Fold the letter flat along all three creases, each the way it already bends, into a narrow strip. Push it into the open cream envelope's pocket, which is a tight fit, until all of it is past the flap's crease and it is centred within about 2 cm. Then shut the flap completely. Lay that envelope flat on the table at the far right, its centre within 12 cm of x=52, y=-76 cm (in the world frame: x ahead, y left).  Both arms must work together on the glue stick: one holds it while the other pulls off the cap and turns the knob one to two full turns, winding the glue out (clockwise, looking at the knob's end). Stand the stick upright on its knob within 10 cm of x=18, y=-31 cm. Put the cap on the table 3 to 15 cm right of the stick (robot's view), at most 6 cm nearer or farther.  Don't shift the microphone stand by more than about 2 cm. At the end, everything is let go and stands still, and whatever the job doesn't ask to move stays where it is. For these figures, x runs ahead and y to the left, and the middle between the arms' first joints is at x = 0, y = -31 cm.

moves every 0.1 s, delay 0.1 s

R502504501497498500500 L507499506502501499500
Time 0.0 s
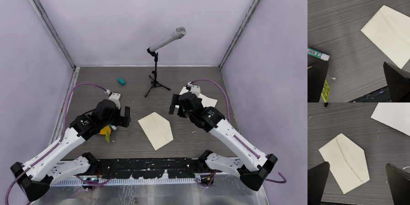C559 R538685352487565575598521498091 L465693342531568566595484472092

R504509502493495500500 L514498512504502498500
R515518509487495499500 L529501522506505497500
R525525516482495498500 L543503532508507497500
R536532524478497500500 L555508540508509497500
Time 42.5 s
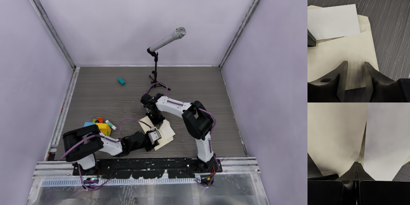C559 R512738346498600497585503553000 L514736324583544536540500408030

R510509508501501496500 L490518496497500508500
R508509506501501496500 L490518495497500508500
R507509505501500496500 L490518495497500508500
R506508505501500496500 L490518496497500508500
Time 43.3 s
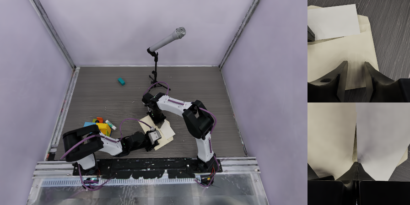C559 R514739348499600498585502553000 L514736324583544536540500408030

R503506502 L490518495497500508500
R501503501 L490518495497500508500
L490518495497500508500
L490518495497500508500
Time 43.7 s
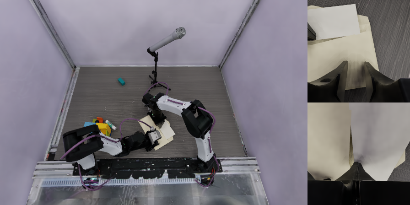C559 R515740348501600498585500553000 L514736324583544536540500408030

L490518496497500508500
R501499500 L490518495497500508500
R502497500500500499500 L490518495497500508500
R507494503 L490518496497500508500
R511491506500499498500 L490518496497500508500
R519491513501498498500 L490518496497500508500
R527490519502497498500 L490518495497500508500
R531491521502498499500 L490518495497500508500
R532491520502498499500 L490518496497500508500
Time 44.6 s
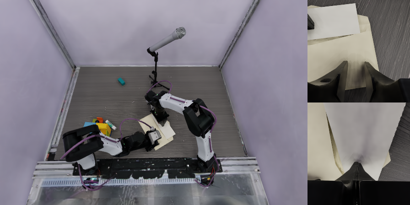C559 R520740352503600498586499551000 L514736324583544536540500408030

R527493516502498499500 L490518496497500508500
R522495512503498499500 L490518496497500508500
R513499506503497500500 L490518495497500508500
R507503502502497500500 L490518495497500508500
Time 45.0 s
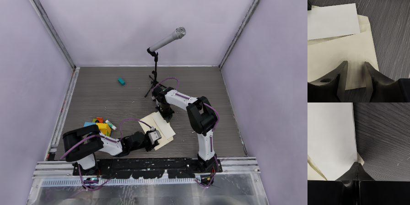C559 R528740358504600499586498550000 L514736324583544536540500408030

R504503499502497500500 L490518495497500508500
R503504498 L490518495497500508500
R503504498 L490518496497500508500
R503504498 L490518495497500508500
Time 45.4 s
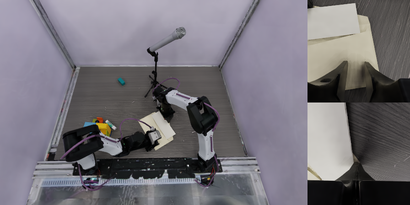C559 R529741358504600499586497551000 L514736324583544536540500408030

R503504498 L490518495497500508500
R503504498 L490518496497500508500
R503504498 L490518495497500508500
R503504498 L490518495497500508500
R503504498 L490518496497500508500
R503504498 L490518496497500508500
R503504498 L490518495497500508500
R503504498 L490518495497500508500
R502504498500498500500 L490518495497500508500
R502504497 L490518495497500508500
R501503496499498501500 L490518495497500508500
R500503496499498502500 L490518496497500508500
R497502495498498503500 L490518495497500508500
R495502493498498504500 L490518496497500508500
R492502492498499504500 L490518496497500508500
R489502490497499505500 L490518495497500508500
R486502488497499506500 L490518495497500508500
R483502487496499507500 L490518496497500508500
R481502486496499507500 L490518495497500508500
R478502484496499508500 L490518495497500508500
R476502483496499508500 L490518495497500508500
R474502482495499509500 L490518495497500508500
R473502481495499509500 L490518496497500508500
R473502481495499509500 L490518496497500508500
R473502481495499509500 L490518496497500508500
R473502481495499509500 L490518495497500508500
R473502481495499509500 L490518495497500508500
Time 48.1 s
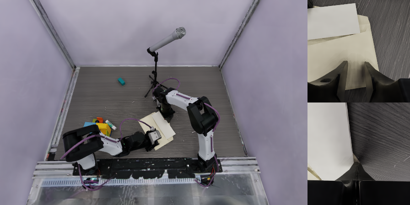C559 R529741358504600500586497551000 L514736324583544536540500408030

R473502481495499509500 L489518495497500508500
R473502481495499509500 L490518495497500508500
R473502481495500510500 L490518495497500508500
R473502481494500510500 L490518496497500508500
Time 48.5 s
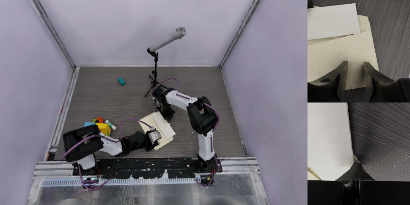C559 R529741358504600500586496551000 L514736324583544536540500408030

R473502481494500510500 L490518496497500508500
R473502481494500510500 L490518495497500508500
R473502481494500510500 L490518495497500508500
R473501481494500510500 L490518496497500508500
R473501481494500510500 L490518495497500508500
R472500480494500510500 L490518496497500508500
R472500480494500510500 L490518495497500508500
R471500480494500510500 L490518495497500508500
R469499479494500510500 L490518495497500508500
R468499478494500510500 L490518495497500508500
R467499477494500510500 L490518495497500508500
R465499477494499510500 L490518496497500508500
R464499476494499511500 L490518495497500508500
R465499476493499511500 L490518495497500508500
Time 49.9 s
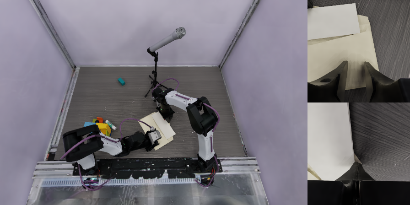C559 R528741358506600501586495551000 L514736324583544536540500408030

R466499478493500511500 L490518495497500508500
R470499481493500511500 L490518495497500508500
R472499482494500511500 L490518496497500508500
R474499483494500510500 L490518496497500508500
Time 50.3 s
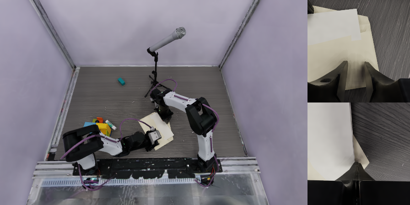C559 R526741356505600500585496552000 L514736324583544536540500408030

R474499484494500510500 L490518495497500508500
R475499484495500510500 L490518495497500508500
R475499485495500510500 L490518495497500508500
R475499485495500510500 L490518496497500508500
R475499485495499510500 L490518495497500508500
R476499485495499509500 L490518495497500508500
R476499485495499509500 L490518495497500508500
R475499484495500509500 L490518496497500508500
R474499484495500509500 L490518495497500508500
R471499482495500509500 L490518495497500508500
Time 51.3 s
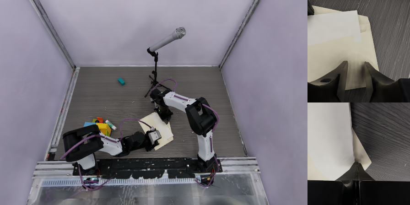C559 R526741355504600500586497551000 L514736324583544536540500408030

R469498481495500509500 L490518495497500508500
R465498479495500509500 L490518496497500508500
R462498477495500509500 L490518495497500508500
R461498477495500509500 L490518496497500508500
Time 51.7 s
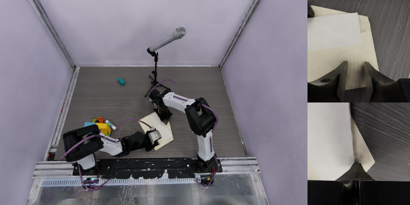C559 R524741354504600500586497551000 L514736324583544536540500408030

R464498480495500509500 L490518496497500508500
R467497483495501508500 L490518496497500508500
R467497483495501508500 L490518495497500508500
R467497483496500508500 L490518495497500508500
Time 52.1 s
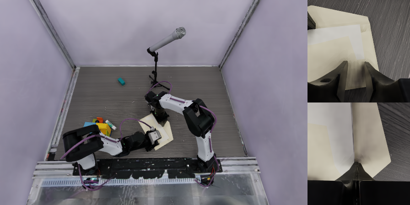C559 R519741351503600499586498551000 L514736324583544536540500408030

R467497482496500508500 L490518495497500508500
R470497483496500507500 L490518495497500508500
R471497485496500507500 L489518495497500508500
R474497487496500507500 L490518496497500508500
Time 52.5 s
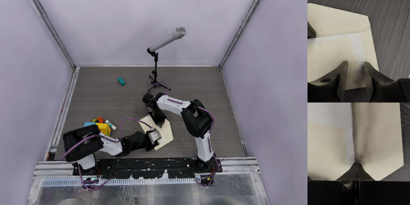C559 R515741349502600498586499551000 L514736324583544536540500408030

R477497488497500507500 L490518495497500508500
R478497489497499507500 L490518495497500508500
R479497489497499507500 L490518495497500508500
R480497490497499507500 L490518496497500508500
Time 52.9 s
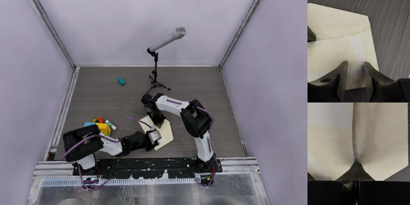C559 R514741348502600498586499551000 L514736324583544536540500408030

R480497490497499507500 L490518495497500508500
R481497491497500507500 L490518496497500508500
R484498493497500506500 L489518495497500508500
R485498494497500506500 L490518496497500508500
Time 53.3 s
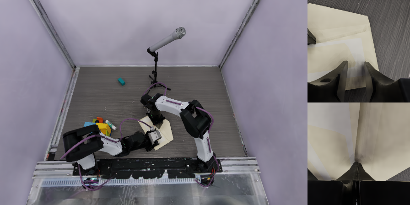C559 R513741347501600498586500552000 L514736324583544536540500408030

R485497494497500506500 L490518495497500508500
R485497494498500506500 L490518496497500508500
R485497494498500506500 L490518496497500508500
R487497495498499506500 L490518495497500508500
R489497496498499506500 L490518496497500508500
R494496498497499506500 L490518496497500508500
R499496501497498506500 L490518496497500508500
R506493504497498507500 L490518496497500508500
R512490507496498507500 L489518496497500508500
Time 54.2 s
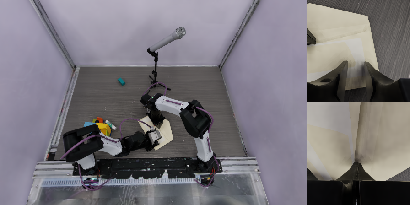C559 R513741347501600497585501552000 L514736324583544536540500408030

R521486511496497509500 L490518496497500508500
R528482514496496509500 L490518495497500508500
R539481518497497509500 L490518495497500508500
R544480519498498509500 L490518496497500508500
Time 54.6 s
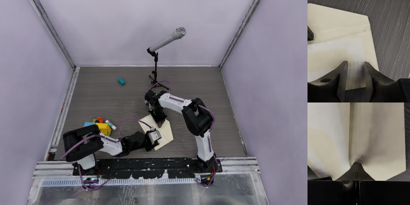C559 R516740350492599490585512552000 L514736324583544536540500408030

R541481516499499508514 L490518496497500508500
R536483511499499506510 L490518496497500508500
R526485504500498503536 L490518496497500508500
R519487498500497501526 L490518495497500508500
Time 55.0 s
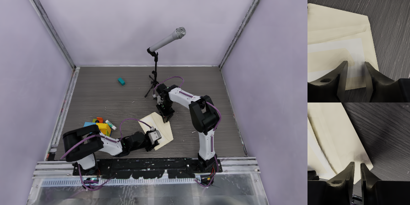C559 R524738357484598488585520548014 L514736324583544536540500408030

R514487495500497500528 L490518495497500508500
R513487494500497499510 L490518496497500508500
R513487494500498499506 L489518496497500508500
R513487494 L490518496497500508500
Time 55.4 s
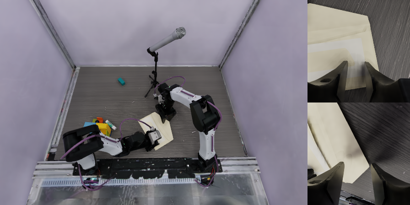C559 R525738358482598488584522549045 L514736324583544536540500408030

R513487495 L490518496497500508500
R512489496 L490518495497500508500
R510492497 L490518496497500508500
R507497499 L490518496497500508500
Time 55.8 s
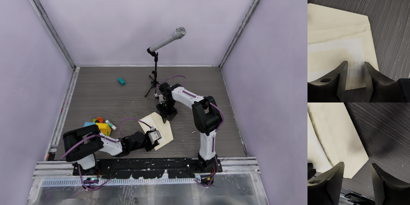C559 R527735357482598488584522550045 L514736324583544536540500408030

R504502499 L489518496497500508500
R502503500 L490518496497500508500
R501503501 L490518495497500508500
R500502501 L490518495497500508500
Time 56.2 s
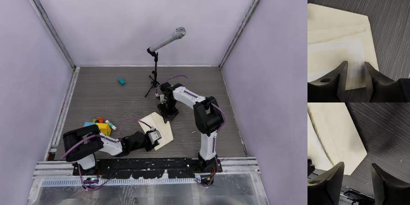C559 R528735356483598487584521551045 L514736324583544536540500408030

R500502501 L490518496497500508500
R499502501 L490518496497500508500
R499502501 L490518496497500508500
R499502501 L490518495497500508500
R499502501 L490518495497500508500
R499502501 L489518495497500508500
R499502501 L490518496497500508500
R499502501 L490518496497500508500
R499502501 L490518495497500508500
L490518496497500508500
L489518495497500508500
L490518495497500508500
L490518496497500508500
R499503500 L489518496497500508500
R498505501501500500500 L489518495497500508500
R497508501 L490518495497500508500
R497511501 L490518495497500508500
R498512499 L489518496497500508500
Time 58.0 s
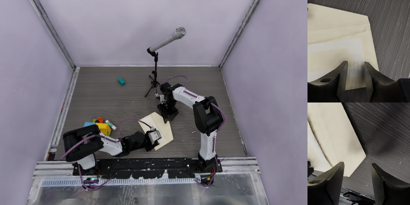C559 R528736357483598488584521551045 L514736324583544536540500408030

R497512497 L490518496497500508500
R495509495 L490518495497500508500
R492505494500501500500 L490518495497500508500
R489503493 L490518496497500508500
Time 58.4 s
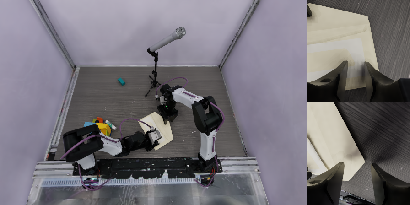C559 R528739356483598488584521550045 L514736324583544536540500408030

R488501493 L489518496497500508500
R489500493499499501500 L490518496497500508500
R491499493498499502500 L490518496497500508500
R492497493497499504500 L490518495497500508500
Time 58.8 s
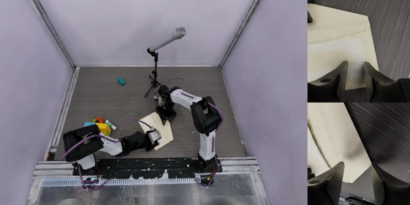C559 R526739355484598488584520550045 L514736324583544536540500408030

R492496493495499506500 L489518495497500508500
R491493493494499509500 L490518496497500508500
R489491493493499512500 L489518495497500508500
R488488492492499514500 L490518495497500508500
R486486491491499516500 L490518495497500508500
R485485490490499516500 L489518496497500508500
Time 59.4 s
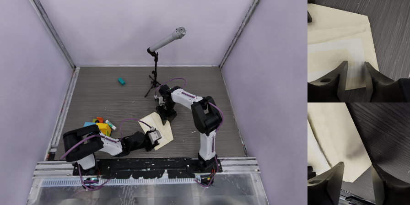C559 R526739355480597486583524550045 L514736324583544536540500408030

R485483490490499516500 L490518496497500508500
R485482491491498516500 L490518496497500508500
R485481491491498515500 L490518495497500508500
R485482491492498514500 L490518496497500508500
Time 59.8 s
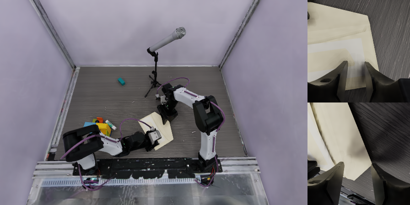C559 R526737355472594482582533547045 L514736324583544536540500408030

R485482492492499513500 L490518496497500508500
R486484492493499512494 L490518496497500508500
R486486493494499511494 L490518496497500508500
R486487493495499510490 L490518496497500508500
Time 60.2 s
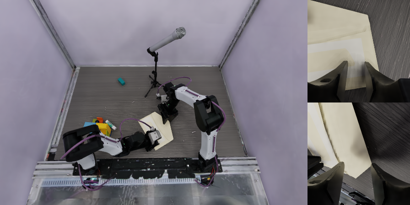C559 R526735355468593480580538547042 L514736324583544536540500408030

R485488492495499509494 L490518496497500508500
R485488492495499509495 L490518495497500508500
R484488492495499509500 L490518496497500508500
R485489493495499509500 L490518496497500508500
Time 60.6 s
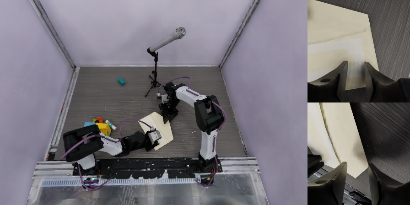C559 R525735354466591478579541546035 L514736324583544536540500408030

R491493497498499505500 L489518496497500508500
R497497501 L489518495497500508500
L489518496497500508500
R502501502501500499466 L490518496497500508500
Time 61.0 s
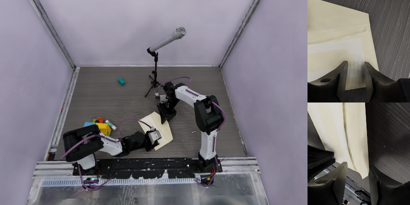C559 R522732352460588474576548544035 L514736324583544536540500408030

R502502503501500499466 L490518496497500508500
R502502502501500499478 L490518495497500508500
R501501502 L489518495497500508500
L489518495497500508500
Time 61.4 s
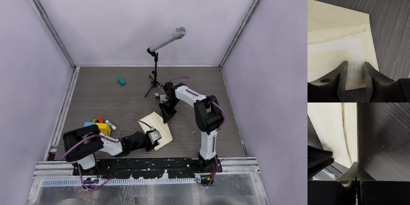C559 R522732352460588474575547546001 L514736324583544536540500408030

L489518495497500508500
L489518495497500508500
L489518496497500508500
L490518496497500508500
L489518495497500508500
L489518496497500508500
L490518496497500508500
L489518495497500508500
L490518495497500508500
L488516495497500508500
L487514494497500508500
L484507493497500508500
L481501492497500508500
R500499499500500499500 L470495490499500515500
R502498498500500498500 L463488489500500520500
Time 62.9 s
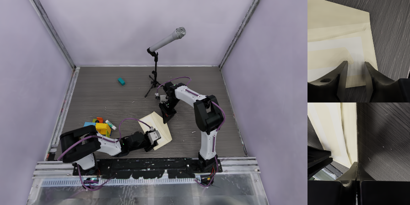C559 R522732352460588474576548544001 L512736323581547535540500408030

R502491497501499496500 L457474493505501528500
R503484495501499494500 L456462498510503533500
R502473493502498492500 L456457511512506537500
R500463490503497490500 L450462519513509542500
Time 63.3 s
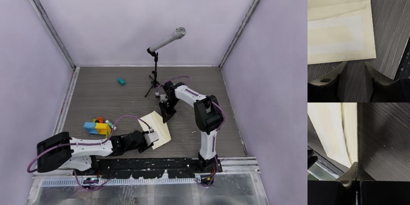C559 R521731353461589474579546541001 L502729320569563535537510408030

R499455488505496489500 L436483529508512548510
R500448487506496489500 L426496537505513552510
R502444486507497489500 L421504542499516553508
R504442485507497489500 L422504540494519552500
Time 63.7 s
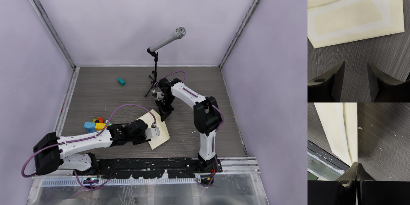C559 R517722352468592476581539543001 L487722329541584535523527407040

R504445486507497490500 L425500539488524548500
R503448487507497490500 L429496538483526544500
R504457489506496492500 L431496538478527539500
R504465491506496494500 L432497536474527536500
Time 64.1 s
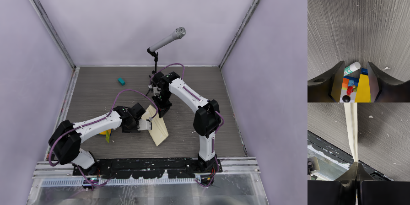C559 R514707351474595482583531546001 L466726342502598518499518402040

R508478492504496495500 L438499529473525530500
R509488493502497495500 L444500522474522526500
R509493494502496495500 L458500510479517518500
R508494495502496496500 L470498504485513513500
